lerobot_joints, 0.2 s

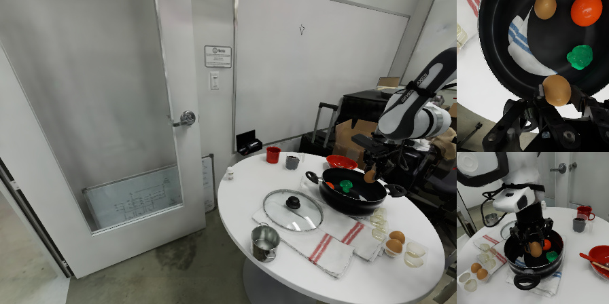R joints -4 39 -11 -127 19 166 90, 500 -175 148, 1 -4 -100, 86 -51 2, 39. Camera 334 707 582, 72 -53 -45, -59 -81 1
{"j1.pos": -4.3, "j2.pos": 39.4, "j3.pos": -11.1, "j4.pos": -126.7, "j5.pos": 18.8, "j6.pos": 165.9, "j7.pos": 90.3, "grip.pos": 46}

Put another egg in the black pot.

{"j1.pos": -8.7, "j2.pos": 47.5, "j3.pos": -6.9, "j4.pos": -120.1, "j5.pos": 19.7, "j6.pos": 166.6, "j7.pos": 87.7, "grip.pos": 1}
